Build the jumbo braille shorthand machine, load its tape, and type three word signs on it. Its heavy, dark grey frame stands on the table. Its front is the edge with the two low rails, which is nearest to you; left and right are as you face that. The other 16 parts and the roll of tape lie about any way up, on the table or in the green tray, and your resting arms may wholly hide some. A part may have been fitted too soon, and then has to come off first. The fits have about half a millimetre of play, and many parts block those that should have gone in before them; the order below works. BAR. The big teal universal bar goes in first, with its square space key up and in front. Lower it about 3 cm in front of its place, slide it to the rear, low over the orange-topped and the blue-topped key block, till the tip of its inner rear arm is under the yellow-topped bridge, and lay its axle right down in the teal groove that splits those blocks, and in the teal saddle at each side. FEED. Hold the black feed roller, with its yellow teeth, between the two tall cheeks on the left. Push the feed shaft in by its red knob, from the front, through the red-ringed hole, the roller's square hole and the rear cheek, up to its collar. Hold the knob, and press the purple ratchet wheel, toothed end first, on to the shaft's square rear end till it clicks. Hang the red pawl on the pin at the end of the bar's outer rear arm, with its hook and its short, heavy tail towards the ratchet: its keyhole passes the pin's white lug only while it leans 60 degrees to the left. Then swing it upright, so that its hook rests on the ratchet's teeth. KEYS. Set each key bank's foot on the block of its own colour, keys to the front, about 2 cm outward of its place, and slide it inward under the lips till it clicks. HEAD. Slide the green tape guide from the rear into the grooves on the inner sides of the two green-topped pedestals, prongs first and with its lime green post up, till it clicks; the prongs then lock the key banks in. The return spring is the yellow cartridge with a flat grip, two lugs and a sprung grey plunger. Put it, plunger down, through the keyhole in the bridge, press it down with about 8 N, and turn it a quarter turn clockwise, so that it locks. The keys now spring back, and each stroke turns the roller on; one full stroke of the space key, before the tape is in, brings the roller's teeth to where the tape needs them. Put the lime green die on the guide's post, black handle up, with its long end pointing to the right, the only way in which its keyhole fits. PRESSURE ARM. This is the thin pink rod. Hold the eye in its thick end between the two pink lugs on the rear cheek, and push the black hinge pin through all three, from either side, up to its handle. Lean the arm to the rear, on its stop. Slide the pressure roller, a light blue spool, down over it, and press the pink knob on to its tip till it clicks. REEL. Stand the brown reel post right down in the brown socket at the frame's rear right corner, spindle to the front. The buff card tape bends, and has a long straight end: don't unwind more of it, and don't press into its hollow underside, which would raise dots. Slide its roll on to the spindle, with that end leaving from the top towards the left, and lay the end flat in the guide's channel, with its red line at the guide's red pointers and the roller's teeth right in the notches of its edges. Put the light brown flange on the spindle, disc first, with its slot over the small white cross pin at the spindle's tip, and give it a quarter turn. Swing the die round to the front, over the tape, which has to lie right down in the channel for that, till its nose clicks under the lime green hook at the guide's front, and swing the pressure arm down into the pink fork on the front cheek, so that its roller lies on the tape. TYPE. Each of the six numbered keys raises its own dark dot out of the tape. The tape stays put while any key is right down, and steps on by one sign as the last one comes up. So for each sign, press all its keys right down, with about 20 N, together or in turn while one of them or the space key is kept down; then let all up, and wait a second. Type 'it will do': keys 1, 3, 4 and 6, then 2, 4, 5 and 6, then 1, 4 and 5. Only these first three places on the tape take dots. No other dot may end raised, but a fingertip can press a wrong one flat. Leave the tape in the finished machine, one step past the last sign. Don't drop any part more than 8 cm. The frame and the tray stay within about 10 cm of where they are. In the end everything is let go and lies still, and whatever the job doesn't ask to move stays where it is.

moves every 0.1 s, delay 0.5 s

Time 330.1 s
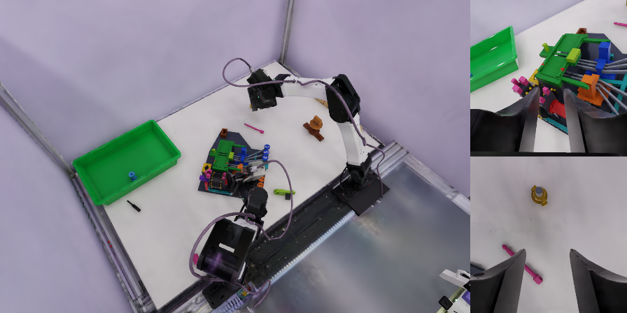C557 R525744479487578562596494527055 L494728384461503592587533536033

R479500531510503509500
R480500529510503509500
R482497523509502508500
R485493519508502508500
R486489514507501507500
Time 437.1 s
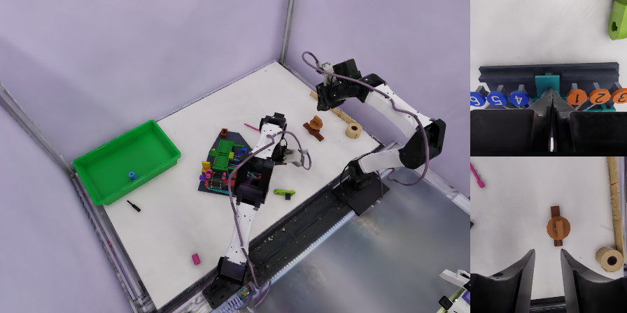C557 R582713451467575557586499551032 L528752403517599497479501402000

L493492497
L493500497
L494500500
L494500500
L494499499
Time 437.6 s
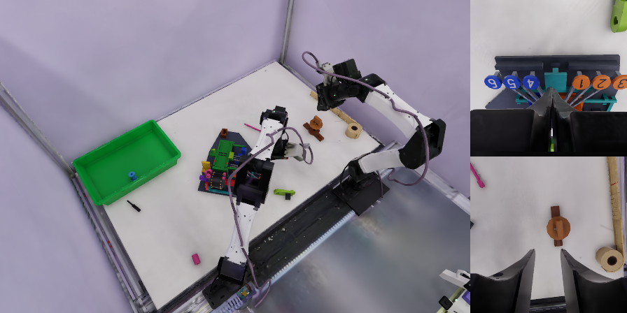C557 R582713451467575557586499551032 L529744406518598501479505402000

L494499499
L494499499
L494499500
L494498500
L495498500
L497498500
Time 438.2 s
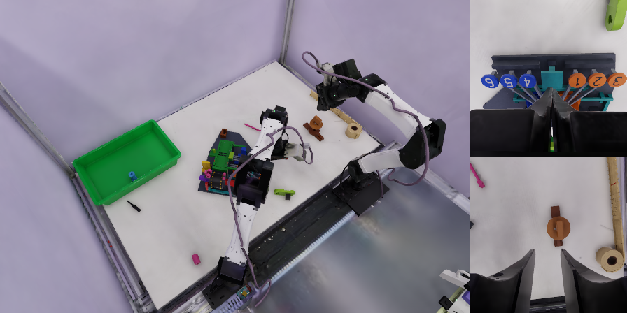C557 R582713451467575557586499551032 L529744405517598499479503402000

hold
hold
hold
hold
hold
hold
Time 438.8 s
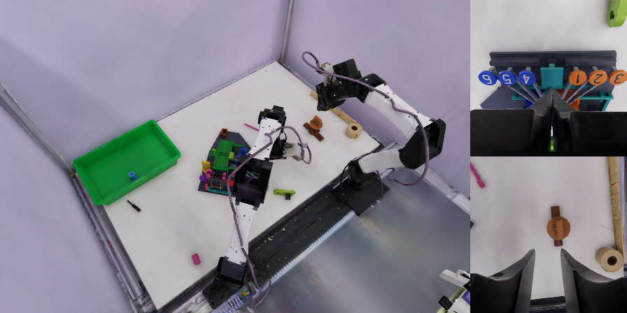C557 R582713451467575557586499551032 L527744405517599499480503402000

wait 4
R499497500 L499494500
R498495499 L497490500500498500500
R488498495498496500500 L485479500501491500500
R478501491496493499500 L475468501502484500500
R461509481493487498500 L463459503504477500500
R450516473491484497500 L456450504507474499500
R444524461490481496500 L446445501509465499500
R442527454490480494500 L440445498511457498500
R446528447491479493505 L431449492511450498500
R450529444492479492505 L424455485511446497500
R457529440493480492506 L422464478512444497500
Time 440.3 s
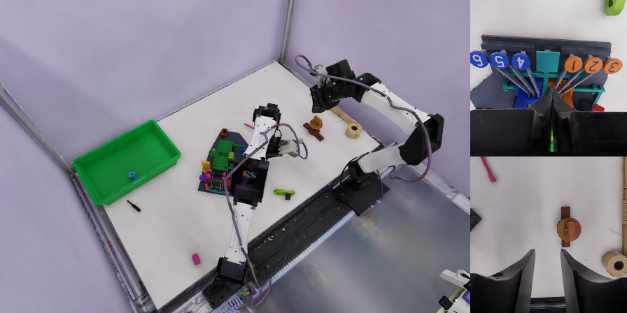C557 R574715448463578551581500559032 L520741404516599499492501400000

R461529437495480492500 L423468476514443496500
R468530433496480492500 L426471472516441496500
R474532430497480491500 L428472471518440496500
R484533431498480490505 L430476465520438496500
R492534433499481489505 L432480461522436495500
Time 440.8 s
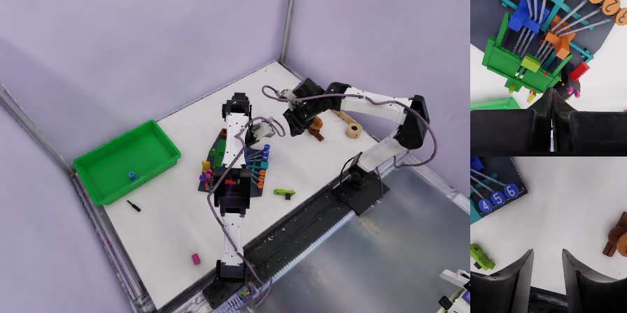C557 R552726426458587525557504582036 L495723399513598517543510410000

R500531442500483490505 L436484455525434496500
R504528450501486491500 L439485452527433496500
R506524463501490493500 L445489450528435498500
R507522471502492494500 L449492448529437500500
R506520484502496495500 L458496454526446502500
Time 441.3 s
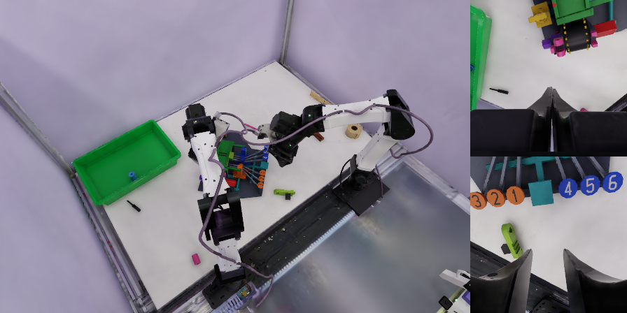C557 R540737398463593507528504596040 L467715381497594534592516463000

R504518493502499496500 L465498459523454503500
R503514499502500497500 L472496476519467504500
R504510501502501498500 L477496487515476505500
R505507501 L482494500511485505500
R506506501502501498500 L484493506508491505500
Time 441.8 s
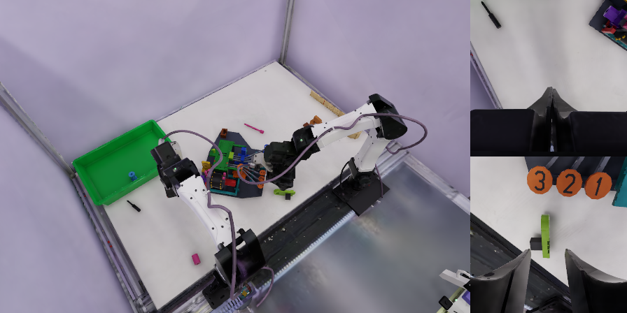C557 R540746379470595499508504600043 L449715353469586541589511543000

R506506501502501498500 L485491508507494505500
R506506501502501498500 L486491508506496504500
R506505501 L487492507505496504500
R503503501 L487493506504497504500
R502501500 L489493506504497504500
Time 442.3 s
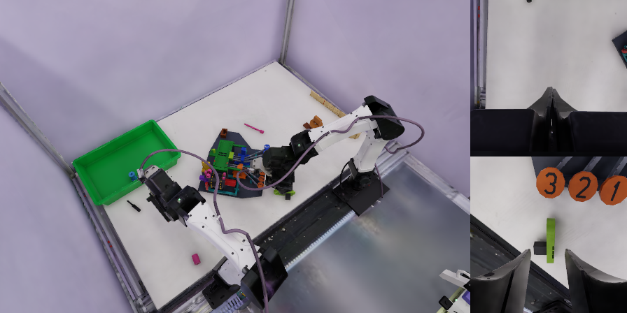C557 R540748378471596499507503600043 L445717341455580540569503572000

L491495505503498503500
L494497503
L497499502
hold
hold
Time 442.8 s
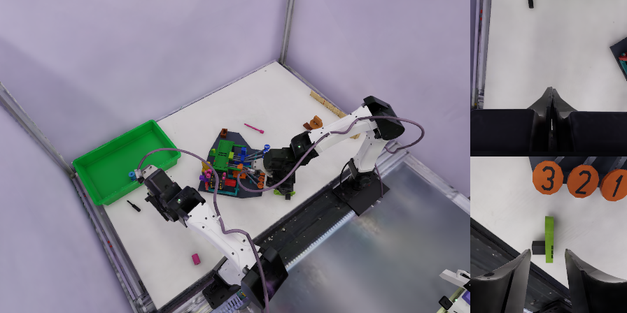C557 R541749378472596501508502600043 L443716342452577541567502575000

hold
hold
hold
R499506501
R497512502500499499500
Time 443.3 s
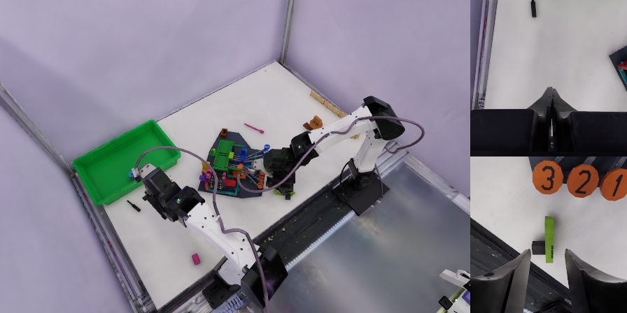C557 R541749378472596501508501600043 L441715343449575542565501576000

R495518502
R492522502
R489520502
R488518503499499503500
R487513503499499503500
R488510503499499503500
R490505502499498503500
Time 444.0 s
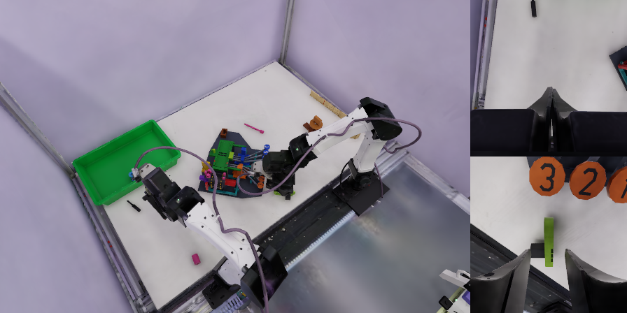C557 R542753378475597501508501600043 L441715344449575542565501576000

R492502502499498503500
R494500501499498503500
R495500501
R496499501
R495499501
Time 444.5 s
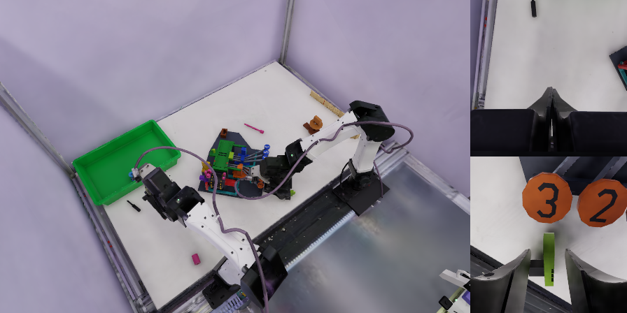C557 R540760378476597502508500600043 L441715343449575542565501576000

R496498501
R497499501
R498499500
hold
hold
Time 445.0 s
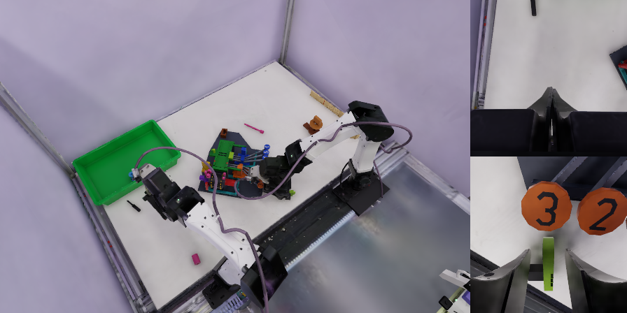C557 R539761379474597502507500600043 L441716343450576542565501576000

hold
hold
R500499499500501500460
R500499500500501500460
R500499500500501500469
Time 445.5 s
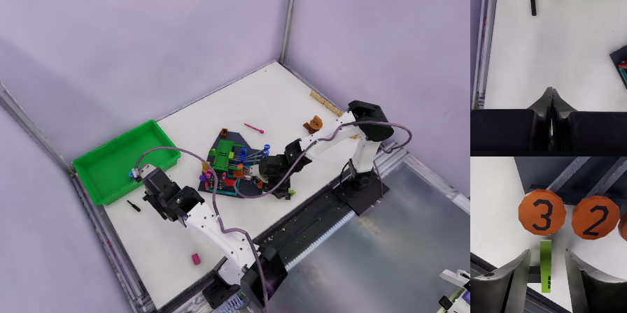C557 R538761379473596501507501600043 L441716343450576542565501576000

R500499500500500500489
R500499500500501500489
R500499500500500500489
hold
hold
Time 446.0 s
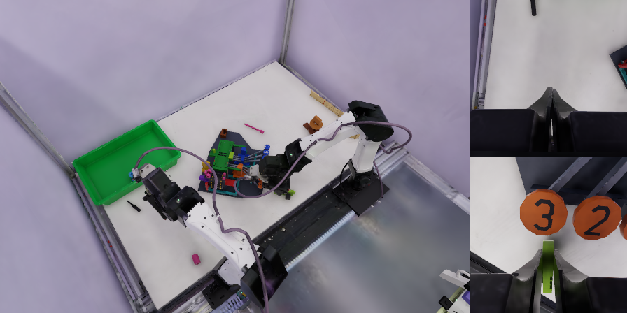C557 R538761379473596501507501600012 L441716343450576542565501576000

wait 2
R500494500 L500497501499501500500
R501488500 L501494501
R502476499500500499490 L505493507495509503500
R502464498500499499490 L508496512491516506500
R496445496496497500490 L516497522482532513514
R494433495492495501490 L520497529476544519507
R488433490482489501490 L528494538474552524509
R484438487474483501490 L534493543474556526500
R474443486460473509490 L541492544476557527509
R464446482449464517490 L545491544477557528506
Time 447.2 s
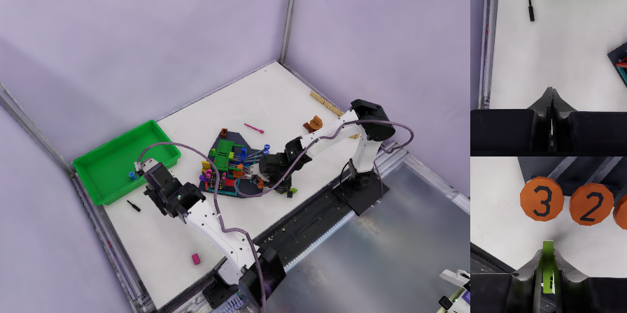C557 R539756379475597501506501600012 L442712346450575544571506570000

R456454501449466526490 L551491541480556530510
R449456519453472533490 L555491539482556531506
R456461532463482533490 L562493535484556532511
R463462536472488532490 L565492532486555532507
R476468523480491526490 L569494528490554532512
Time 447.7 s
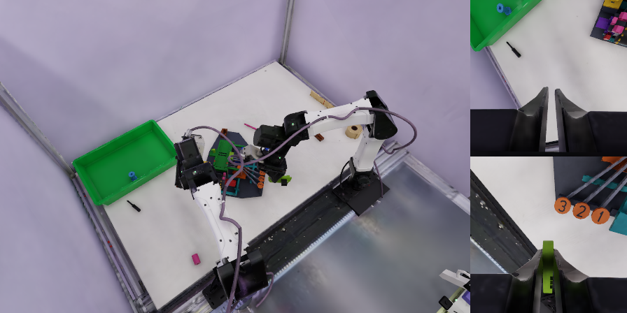C557 R529731378468591473493526596012 L456708365464576554592539506012

R484472509485491521490 L572496524492552532508
R491479498489492515490 L572502516494547528513
R494484494491493511490 L571506512497542523508
R496489494493495507490 L560513507498534519506
R496491495494496505490 L550517504500528517500
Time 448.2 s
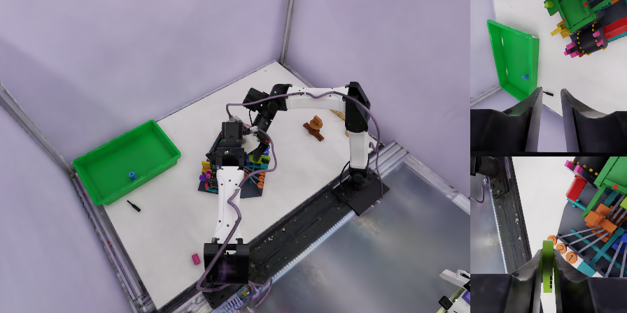C557 R513721395453558434465556575012 L482703383482577562552561440027

R496493497495497504490 L537523504501522514500
R496493497495497504490 L529529503500518513500
R498494497496498503490 L516529506499511509500
R499495497497499502490 L507524509500506506500
R500496498 L502517508500503504500
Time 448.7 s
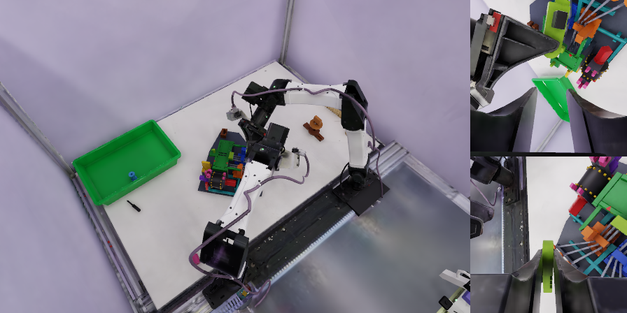C557 R511717396450547428455557569012 L512703389498577564492563423040

R500498499 L500513505500501503500
L500511502
L498511501
L498511500
L498511500
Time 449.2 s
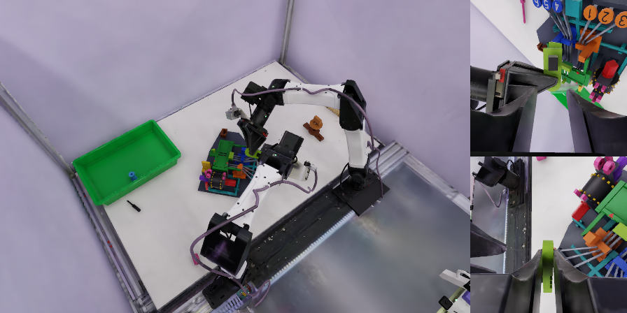C557 R510715396450543425451558565012 L522710390502577564471561426040

L498511499
L498508499
L499503500
hold
hold
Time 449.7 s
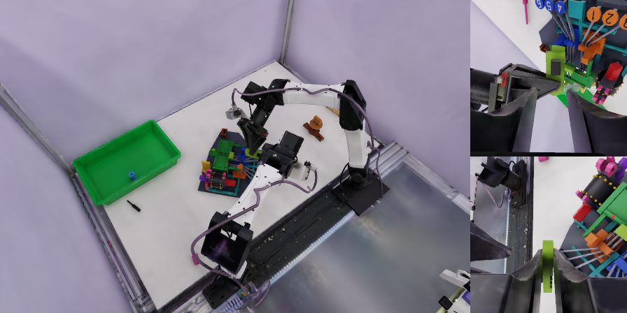C557 R510715395450542424451558565012 L522710391502576565471562427040

hold
L499501502
L498503504
L498506506
L498508508
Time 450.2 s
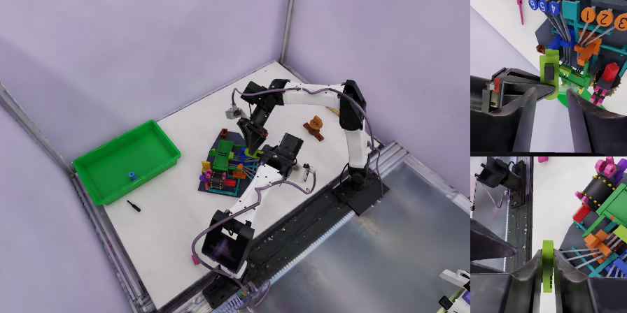C557 R510715395450542424451558565012 L522713391500577563469560426040

L497512510
L498514511
L499515511
L500514510
L500511509
L500509508
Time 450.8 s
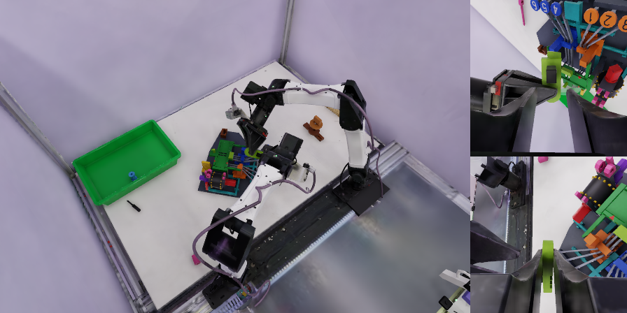C557 R510715395450542424451558565012 L522714393500577564469561427040

L500506505
L500505503
L500503501
L499503500
L499503499
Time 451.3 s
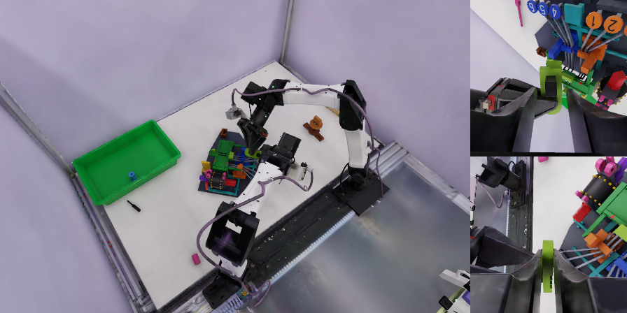C557 R510715395450542424451558565012 L521718396499577564468560427040

L499504499
L499503499
hold
hold
hold
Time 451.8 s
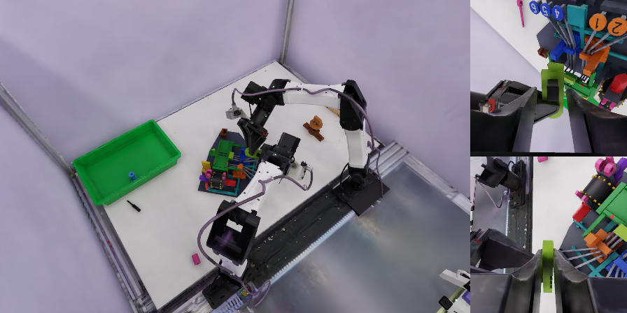C557 R510715395450542425451558565012 L521719397499576564469561427040

hold
hold
L500499500500501500460
L499499500500501500460
L499499500500500500472
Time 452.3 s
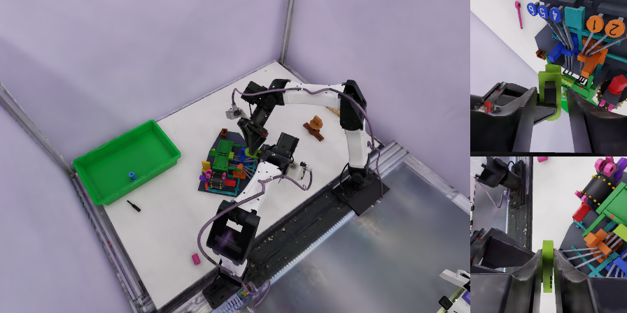C557 R510715395450542425451558565012 L521720397500577563469560427040

L499499500500500500487
L499499500500500500487
L499499500500500500487
hold
hold
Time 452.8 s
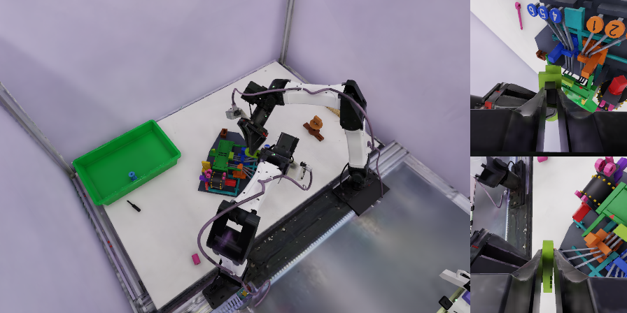C557 R510715395450542425451558565012 L521720397501577563469560427014

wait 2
R500500500500500500514
R500500500500500500509
R503498504500500500508
R506496508
R511491516 L502499499
R515486522
R513484523
R511487518 L502499499
R513496516502502497500
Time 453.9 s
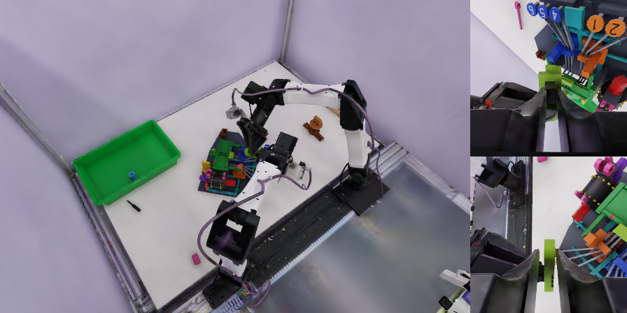C557 R510715396450543425452558565021 L521720397501578563469560426014

R515502518504505494500
R527509538513518487500
R539513557521528481500
R554511570526539478500
R559506576528544479500
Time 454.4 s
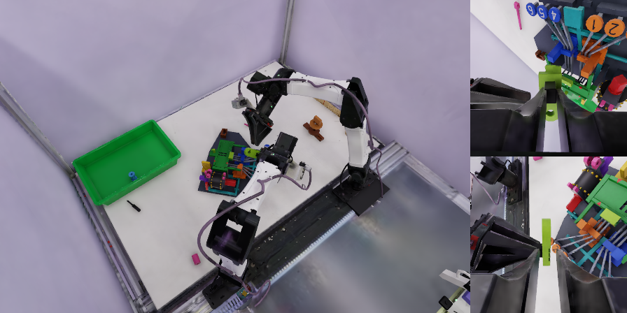C557 R514711404447544427453556568021 L521720397501578563469560426014

R564507574527548481500
R567509573525551482500
R570509569524554484500
R573507567524556486500
R575504559523555489500
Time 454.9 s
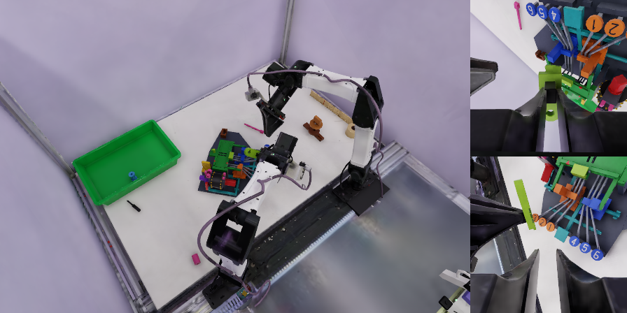C557 R525712415442560445475551582021 L521720397501578563469560426014

R576501553522554492500
R567500543519547494500
R559500534517540496500
R542501528513530497500
R530502523510523498500
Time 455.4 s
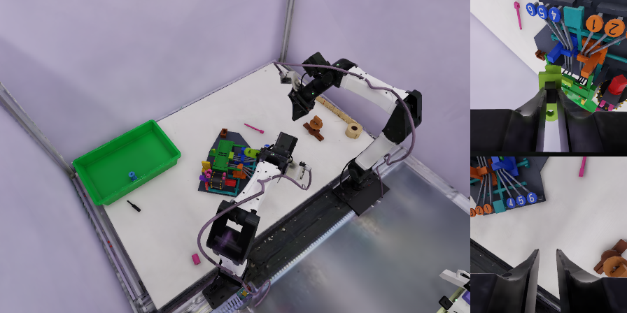C557 R555713438442581509542521588021 L521720397501578563469560426014

R516501520507515499500 L500494500
R508501518505510499500 L501489500
R503501516504507499500 L497487505499493494490
R502500514503505499500 L493483512497487488490
R501501513503505499500 L486484522493471475490
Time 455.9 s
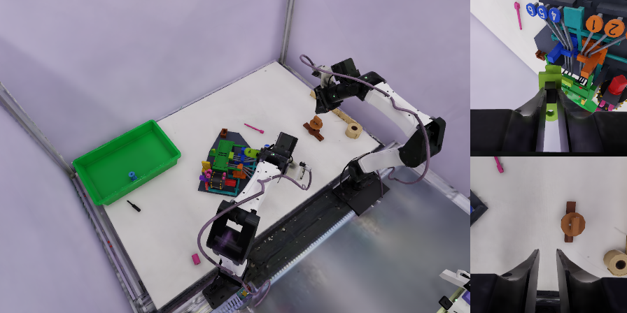C557 R579713446460578548580504560021 L521720397501578563469560426014

R501501513503504499500 L481493527487459464490
R501501511502504499500 L469504534484450458490
R500502508 L463509535482446455490
R500502505 L458510533483445455490
R500500502 L457509532485445454490
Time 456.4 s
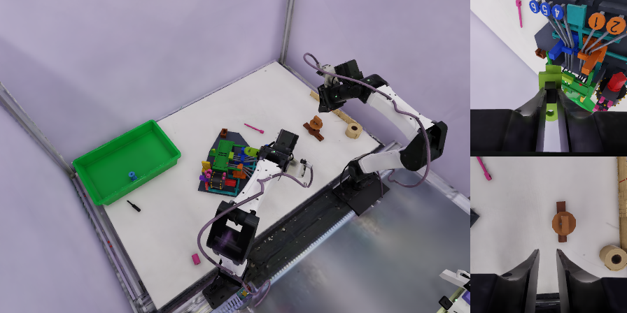C557 R581713448464576554584502554021 L520716398501578563476561425014

L452513529488450459490
L450516527490454463490
L455522521491463470490
L461526516493469474490
L476529509494477479490
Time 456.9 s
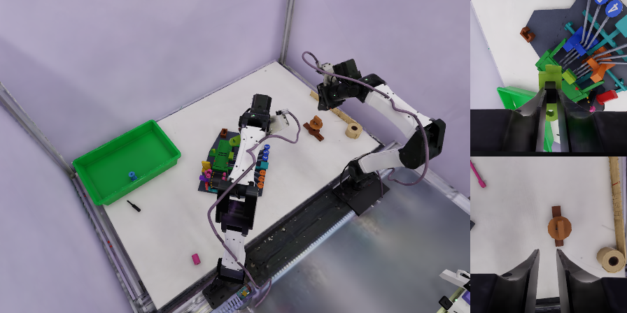C557 R582713451467575557586500551021 L506713412501583556541551425014

L486529507495483482490
L493525508498487485490
L495524509499490487490
L495524509500492489490
L495523508500494491490
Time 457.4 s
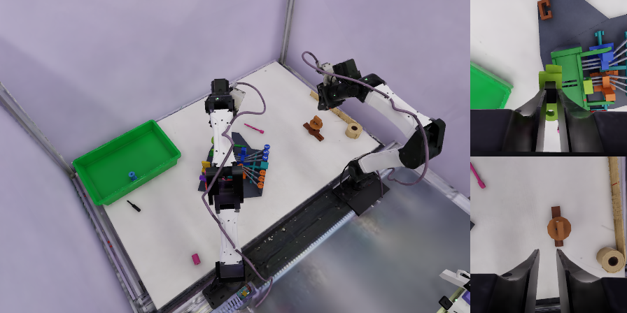C557 R582713451467575557586500550021 L484717422501586552590522461014

L497521508500496492490
L499518508500498494490
L499514508501499495490
L499513507501499495490
L499512506500499495490
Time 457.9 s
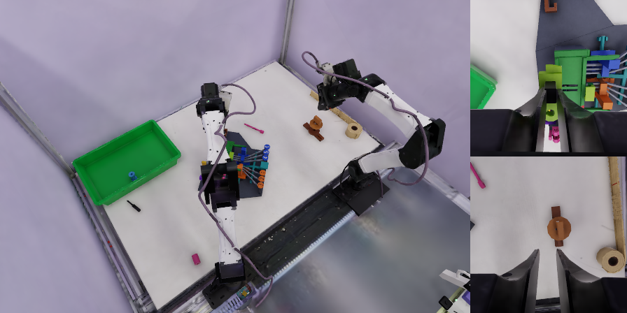C557 R582713451467575557586500550021 L479724422504587549597508478014

L500510506500499495490
L499508506500499495490
L499508506500499496490
L499507506500499496490
L499505505
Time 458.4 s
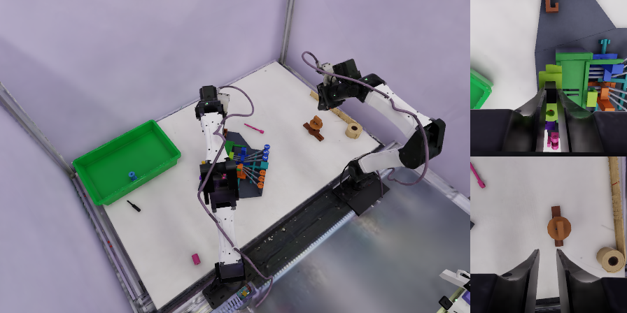C557 R582713451467575557586500550021 L479727422505587549598506480014

L500501504
L501496503
L501494502
L500494502
L500496500
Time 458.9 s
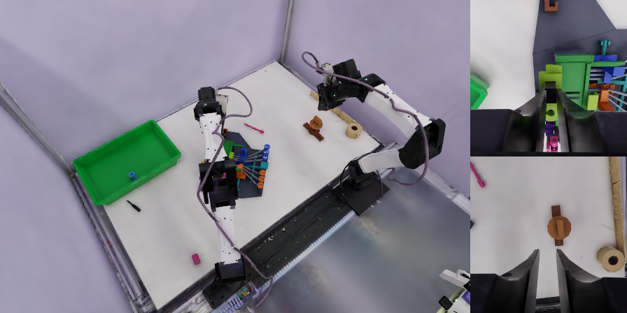C557 R582713451467576557586500550021 L478730423507588548598503481014

L500497500
hold
hold
hold
hold
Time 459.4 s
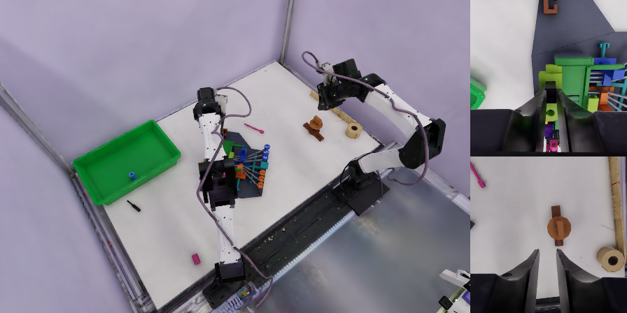C557 R582713451467575557586500550021 L479730424508587548598501481014

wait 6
L500500499
L499501498
hold
hold
L499503499499499500490
L499505499
L499506499498499500490
L499507499
L499508499
L499508499
L499509499
L499509499
L500509499
L501509500
L499509500
L498509500498500501490
L497509499
L497509498497500501490
L499510498497500501490
L500510497497500500490
L501510498497500499490
L502509498497500498490
L502509499
L502509501498500499490
L501509500
L500510499497500500490
L500510499
L500511499
L500514499496500500490
L500517499496500500490
L500517499496500500490
L500516499496500500490
L500516499496500500490
L500516499496500500490
L500515499496500500490
L500515499496500500490
L500513499497500500490
L500508499
L500503499
hold
hold
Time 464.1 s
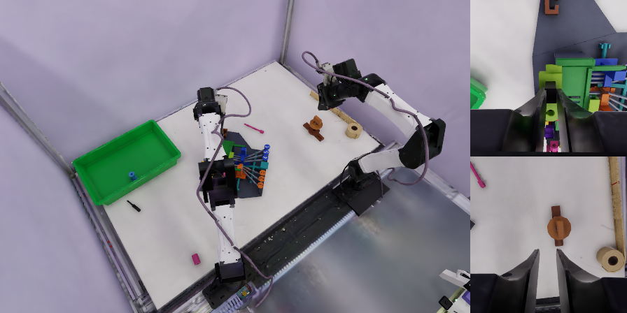C557 R582713451467575557586500550021 L478732424508588548598502482014

L499501500
L499502499501499500490
L501503500
L503503500502500500490
L503501500503500500490
L501502499503500501490
L500502500
